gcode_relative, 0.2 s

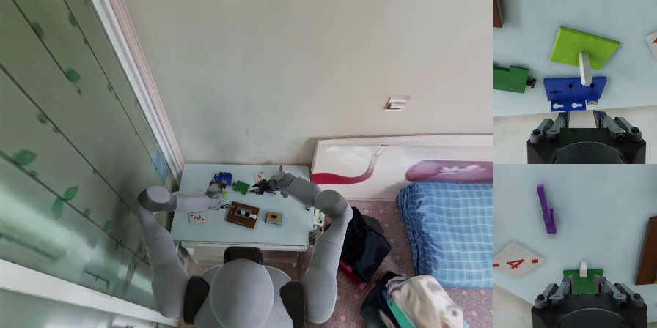R 645 -9 36, 26 61 -75, -92 40 0, 33. L 693 182 67, 78 2 -63, 1 100 5, 37. Camera -103 -24 1396, 56 3 -83, 3 -100 -2

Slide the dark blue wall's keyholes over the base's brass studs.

T1 G91 G1 X0.0 Y0.0 Z0.0 A0.0 B0.0 C0.0 S32.0
T2 G91 G1 X7.6 Y7.4 Z-5.5 A-0.3 B-0.2 C-0.4 S36.0
